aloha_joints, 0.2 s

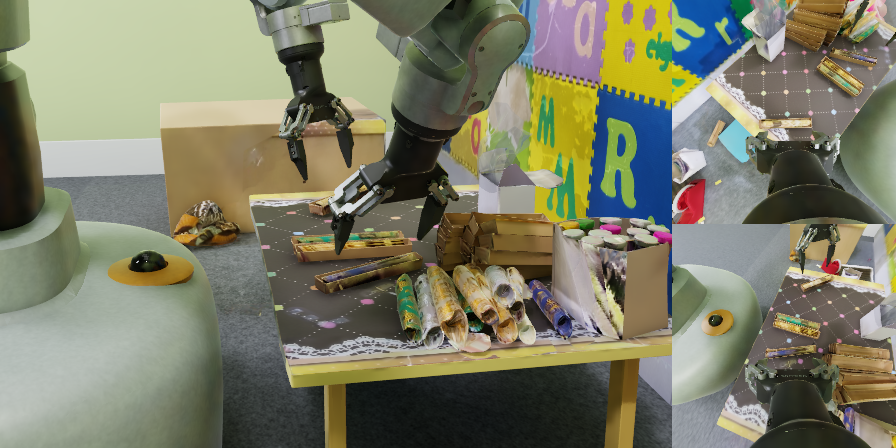R joints 0 50 -65 82 22 -13 -54, 440 -59 49, -13 46 -88, 96 27 0, 101. L joints -7 -26 73 -96 -57 42 19, 452 278 48, 17 -22 -96, -78 -63 0, 101. Camera 229 -835 332, 20 93 -30, 98 -21 0
[-0.123, -0.447, 1.276, -1.672, -0.995, 0.738, 0.336, 0.99, 0.005, 0.872, -1.127, 1.428, 0.376, -0.227, -0.949, 0.99]

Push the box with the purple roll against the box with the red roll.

[-0.150, -0.462, 1.331, -1.637, -1.026, 0.728, 0.319, 1.00, 0.020, 0.933, -1.157, 1.339, 0.341, -0.158, -0.987, 1.00]
